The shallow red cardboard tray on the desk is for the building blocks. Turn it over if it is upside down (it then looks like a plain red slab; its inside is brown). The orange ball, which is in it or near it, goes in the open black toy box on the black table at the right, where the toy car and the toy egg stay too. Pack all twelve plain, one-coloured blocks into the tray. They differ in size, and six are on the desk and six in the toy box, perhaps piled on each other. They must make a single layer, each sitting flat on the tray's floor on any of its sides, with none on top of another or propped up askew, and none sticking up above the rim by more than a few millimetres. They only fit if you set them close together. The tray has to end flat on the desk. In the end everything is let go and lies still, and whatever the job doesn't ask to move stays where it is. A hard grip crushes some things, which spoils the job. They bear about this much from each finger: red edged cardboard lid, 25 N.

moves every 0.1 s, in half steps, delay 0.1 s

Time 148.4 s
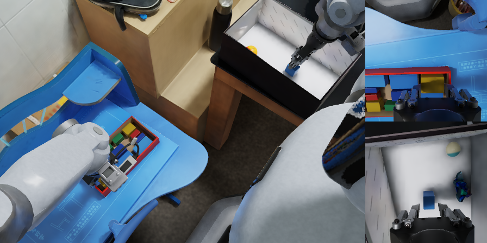C566 R584718393488599512426500433040e627563364 L448730312492599508431501427047e444583252

R497516500 L501524502500498500490
R500512500 L500514503
R498508501 L497512502500500500504
R500506500500500500478 L498508501500500500514
R500504500500500500478 L498502501500500500506
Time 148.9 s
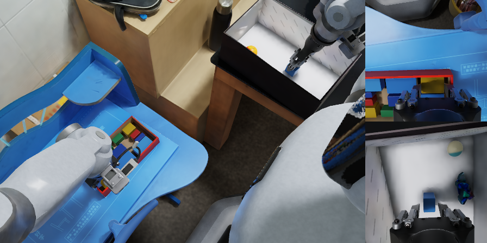C566 R584721393488599512426500433037e628566366 L448735312492599508432501427048e442587252

R498502501500500500485
R500500500500500500494
R500500500500500500494
R500500500500500500494
R500500500500500500504
R500492500 L500494500
R500482500 L500486500
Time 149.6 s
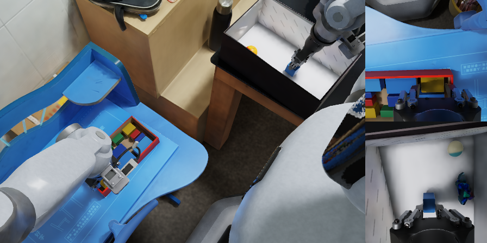C566 R584721394488599512426500433024e627565366 L448735312492599508432501427053e442587252

R496460498 L498470501e499488478
R494442495 L498458501e499480473
R477428490 L498446501
R462424484 L498442494
R442422474 L493440485
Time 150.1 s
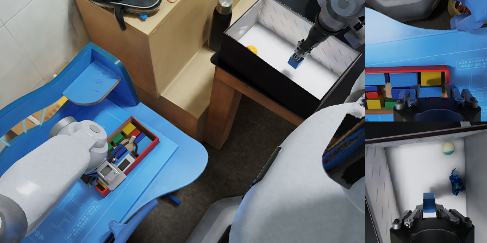C566 R582709393489599512425500434024e625556357 L447726312492599508432501427053e443582246

R434422470 L492442476
R430422468 L491442469
R431422469500494500500 L490442464
R433422471502494499500 L490442464
R432422474e453452442 L490442464
